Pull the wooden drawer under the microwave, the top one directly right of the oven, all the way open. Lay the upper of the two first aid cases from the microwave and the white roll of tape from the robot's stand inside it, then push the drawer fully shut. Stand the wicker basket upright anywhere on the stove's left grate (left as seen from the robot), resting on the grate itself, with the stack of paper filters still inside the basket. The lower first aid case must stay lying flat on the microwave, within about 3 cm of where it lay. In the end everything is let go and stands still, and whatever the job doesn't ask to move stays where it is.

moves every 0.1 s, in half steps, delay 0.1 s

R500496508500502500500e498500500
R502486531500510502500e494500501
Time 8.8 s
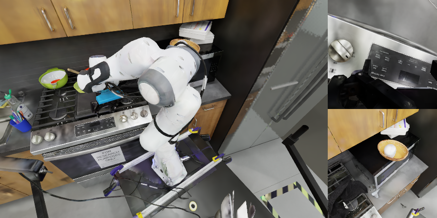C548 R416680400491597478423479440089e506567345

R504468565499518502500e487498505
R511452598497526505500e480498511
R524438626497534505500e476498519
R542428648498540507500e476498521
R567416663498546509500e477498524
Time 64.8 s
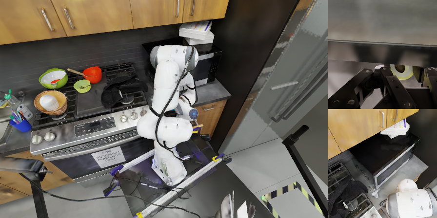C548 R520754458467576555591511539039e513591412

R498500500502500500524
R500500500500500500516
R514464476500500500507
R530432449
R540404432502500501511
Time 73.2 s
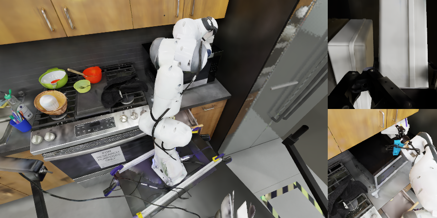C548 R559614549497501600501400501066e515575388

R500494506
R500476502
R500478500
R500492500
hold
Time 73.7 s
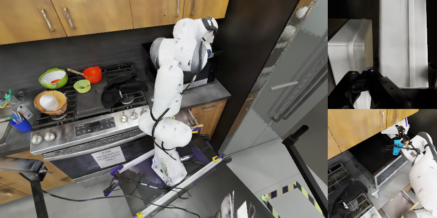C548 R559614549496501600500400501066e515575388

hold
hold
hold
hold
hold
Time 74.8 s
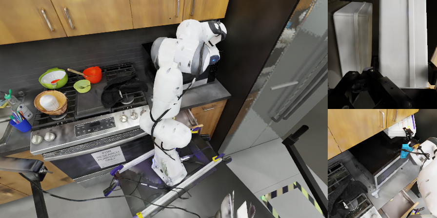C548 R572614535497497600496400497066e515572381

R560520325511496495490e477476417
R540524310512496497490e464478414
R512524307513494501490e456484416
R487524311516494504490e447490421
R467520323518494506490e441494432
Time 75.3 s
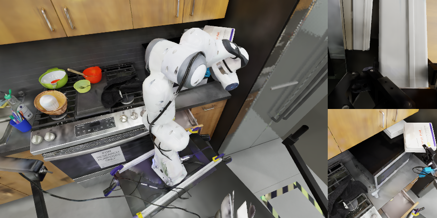C548 R585619489495487599493401486066e508567361

R451516343518494506490e440500443
R441510368518494506490e442502453
R443506397516496506490e449504463
R452504426514498507490e461506475
R471502458507498504490e476504488
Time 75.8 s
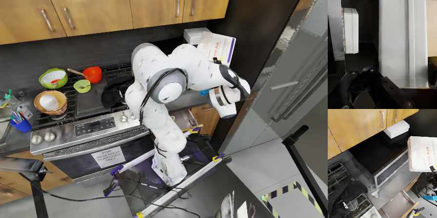C548 R574622454493471596498404471066e495567348

R486498485e493502496
R496500499
hold
hold
hold
R485520481490492502490
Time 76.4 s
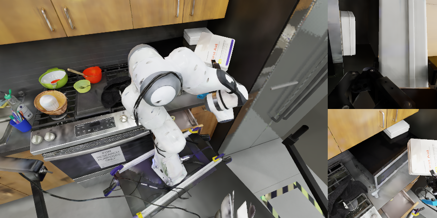C548 R571622451493469595498405469066e491568346

R472540462479486499490
R472540454477488500490
R474534455479488499490
R469540458475486500490
R473542459477486500490
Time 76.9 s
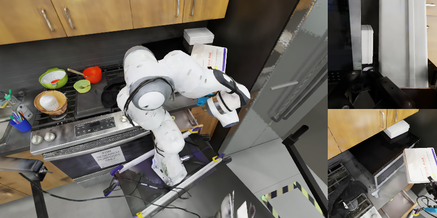C548 R565631442482486597500401486066e486569345

R476534455479490499490
R470540454477486500490
R473536459479488499490
R477532460482490501490
R473536459479488499490
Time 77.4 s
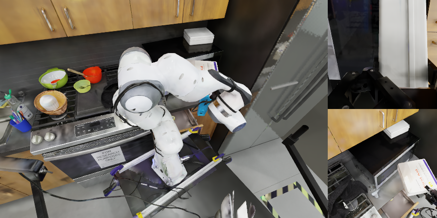C548 R558642432472506596499400506066e481570344

R469546452473486499490
R474544453475486500490
R475548457473486499490
R475552459473484499490
R477554460471484499490
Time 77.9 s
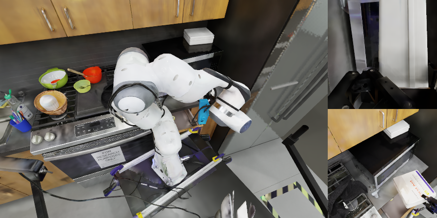C548 R551655421460529587495404529066e479571345

R480554462473484501490
R483560465471484499490
R483560467471484499490
R484562469470484497490
R486562470473486499490
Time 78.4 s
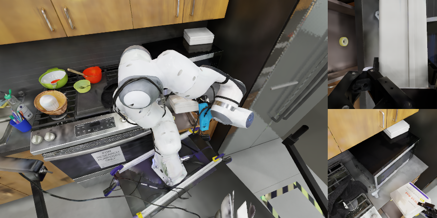C548 R545670411449550570488416552066e482569348

R486564470471486499490
R487564472471484499490
R487566483475486498490
R488568493481490499490
R489570507490494501490
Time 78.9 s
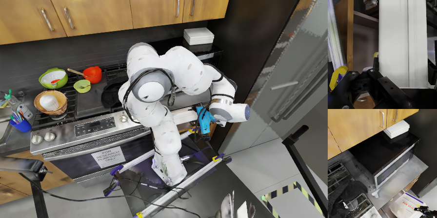C548 R542687405442566549479431569066e489568351

R489568515494496500490
R493564529
R490562532
R486554535
R490546532
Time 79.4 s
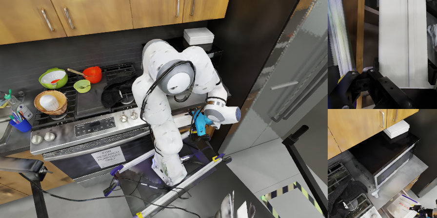C548 R539703410441568544477434571066e503567357

R492534527
R496518516
R497514511
R495514514
R494518516
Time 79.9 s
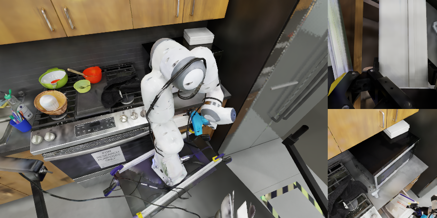C548 R537710415442568545477434571066e511567361

R495516512
R498512509
R496510509
R494512510
R496512509
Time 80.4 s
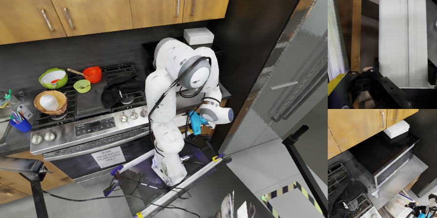C548 R536713418442568544477434571066e515568363

R499508504
R499504502
hold
hold
hold
R498500499500500500523
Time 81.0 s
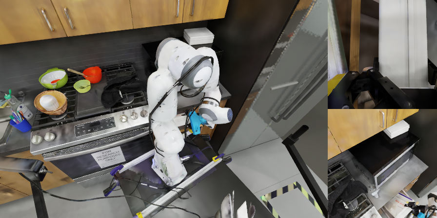C548 R536714419442568544477434571066e516568364

R498500499500500500523
R500500500500500500523
R500500498500500500515
R507478478500500500507
R514454457
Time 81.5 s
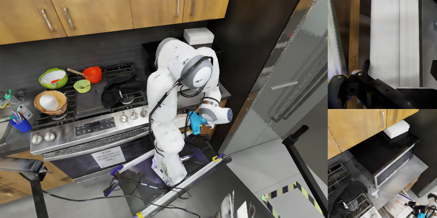C548 R536714419441568545477433571089e515568363

R518436442
R515438445
R506470467
R501492489
R498506500
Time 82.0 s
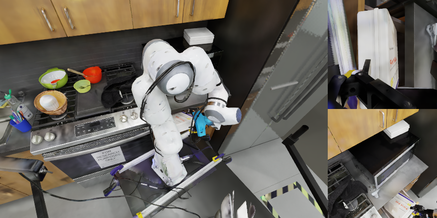C548 R539702409442567545477433570089e502567356

R500506500
hold
hold
hold
R502508493485506500481
R503516487471514499481
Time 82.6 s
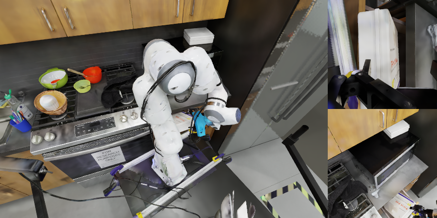C548 R539703409442568544478434572087e502567356

R497520482464514497466
R496518483466516496476
R497520482464516497466
R498520484464516497475
R498520484464514497466
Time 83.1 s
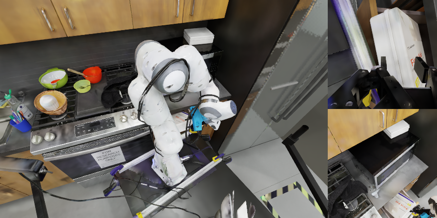C548 R540708405449580530490460591043e497567357

R499518482466514496475
R497524488470514497472
R496530499475512498481
R493538512485506500491
R494538524
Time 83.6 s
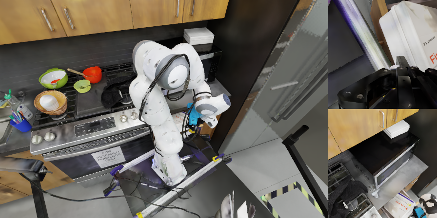C548 R539714403453587513501485599000e498567360

R493536529
R490536527
R490532527
R493528529
R494522526
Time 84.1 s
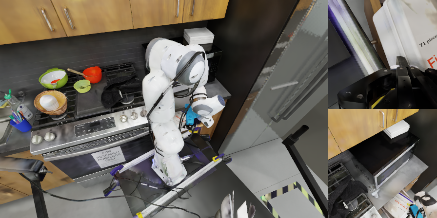C548 R537723410453587513501486599000e510568366

R493520522
R496514516
R495512514
R497510511
R495512512
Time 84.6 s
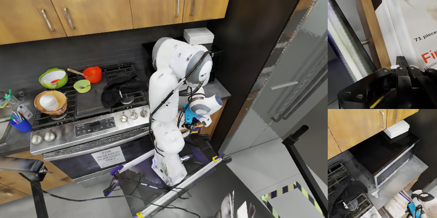C548 R535727414453587513501486599000e516569369

R497512511
R497510511
R497510511
R498508507
R499504502
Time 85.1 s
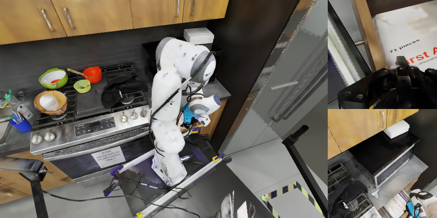C548 R535729416453587513501486599000e519570371

hold
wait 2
R526492512498504499500
R549486522494508500500
R565482529492508502500
R560486526493508504500
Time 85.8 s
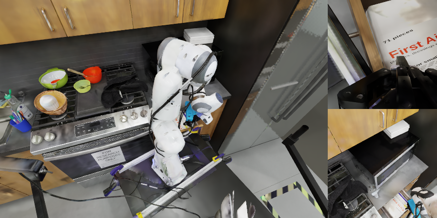C548 R541727420454588513505488599000e521571372

R563490521495510503500
R562488517495510503500
R565494504495510503500
R565498496495512505500
R561506482498512507500
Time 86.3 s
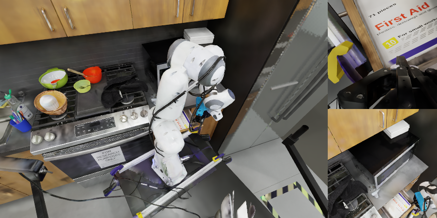C548 R557725424453587514515493599000e529573372

R561508474500512506500
R560510468501512506500
R558510469501512506500
R548520471502514508500
R538532472501516510500
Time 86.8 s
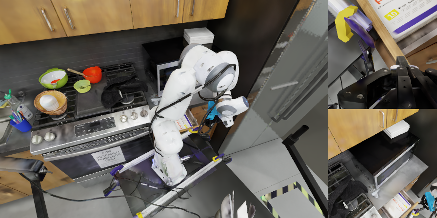C548 R573727417451585520528493596000e539577371

R518524483501510506500
R502524493501508504500
R488524501499510504500
R484534496497510505500
R495524495499506502500
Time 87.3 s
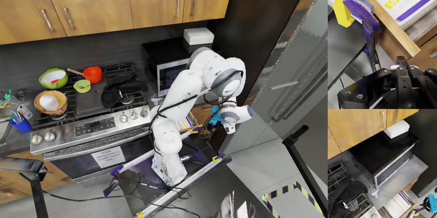C548 R575734414448582525538495592000e546581371

R497512497498504500500
R496510499500504502500
R491516496499504502500
R493518498499504502500
R493516498
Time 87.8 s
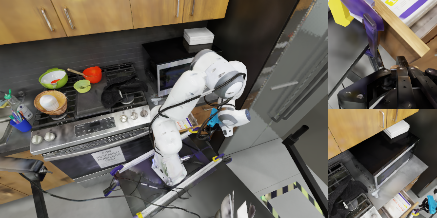C548 R574738414448581527542497591000e549584371

R494514500500504502500
R493514498500504500500
R496508499
hold
hold
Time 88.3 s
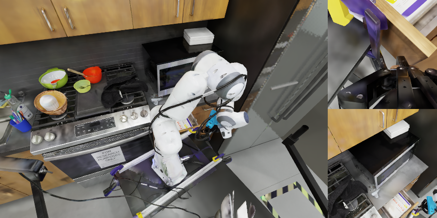C548 R572741413448581528544497590000e551585372

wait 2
R495502514499504502500
R490502527499508502500
R485504545497510503500
R484504552497512503500
R480504565498514507500
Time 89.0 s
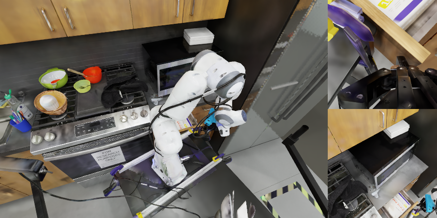C548 R571741417448581529548499587000e550585373

R478506574496516507500
R478508574496518507500
R478508574498518507500
R478508574501520510500
R478510574503520512500
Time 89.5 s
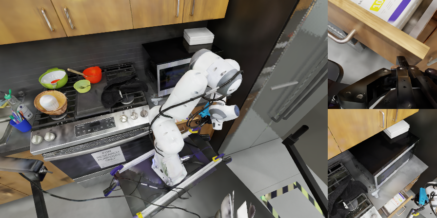C548 R565742435448578535562506578000e551588380

R480512573505522513500
R478514574505522513500
R480514573508522515500
R479514571508522515500
R487510547506514509500
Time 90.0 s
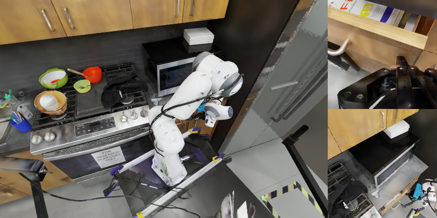C548 R559745452448570549575511565000e555593384

R490508540506510507500
R491504537504510507500
R489504544504510507500
R492504535503506505500
R494504526
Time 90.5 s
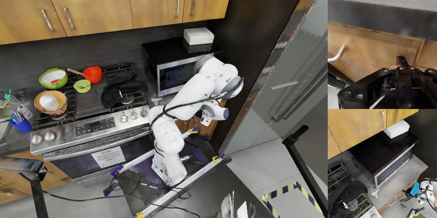C548 R556746462448565556580514558000e558598386

R495502522
R493500522
R494500518
R496500516
R496500517
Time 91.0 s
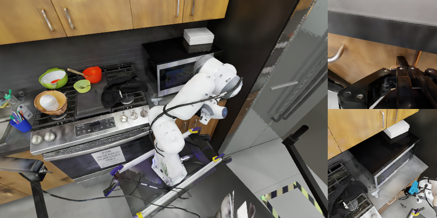C548 R555747465448564557581514557000e558599388

R493500522
R494500524
R496500517
R498500509
R498500509
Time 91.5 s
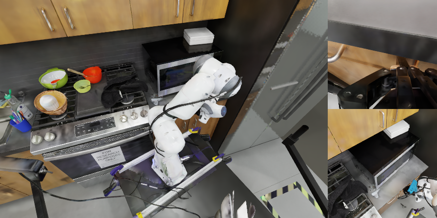C548 R554747468448564557581514557000e558599389

R498500509
R498500509
R498500509
R498500507
R498498507
R498498507
R498498507
R498498507
R498498507
R498498507
R522470482502502500514
R544442456502502500509
R563418430500500500540
R555424418499498502540
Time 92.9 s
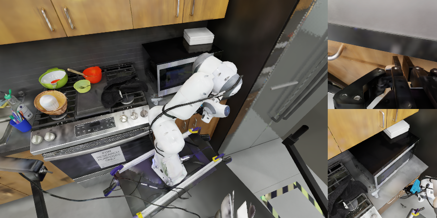C548 R560739464449564558582513556012e556595386

R527464452499498502540
R503494481498500500540
R490510494496500499540
R499504494498500499540
R503498489500500500540
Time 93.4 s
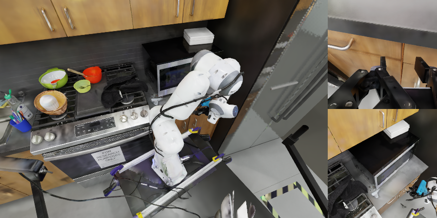C548 R565732457448563558581515557053e552589380

R503500489500500500531
R498500492500498500522
R498500499498498499513
hold
hold
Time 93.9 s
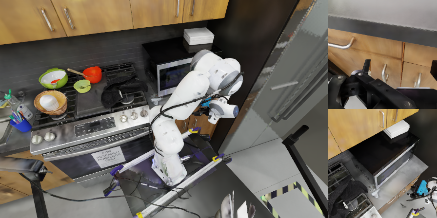C548 R565732456448564557581514557089e552589380

hold
hold
hold
hold
hold
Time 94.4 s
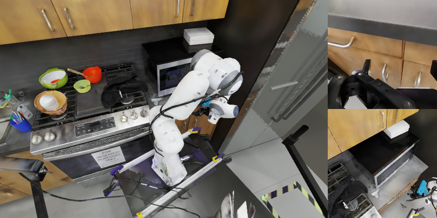C548 R566732456448564557581515557089e552589380

hold
hold
hold
hold
hold
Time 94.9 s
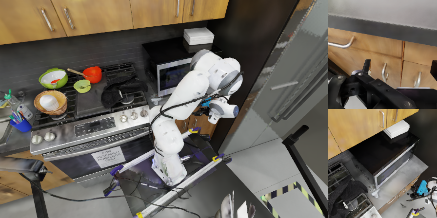C548 R566732456448564557581515557089e552589380

hold
hold
hold
hold
hold
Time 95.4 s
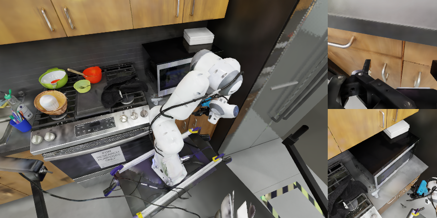C548 R566732456448564557581515557089e552589380

done
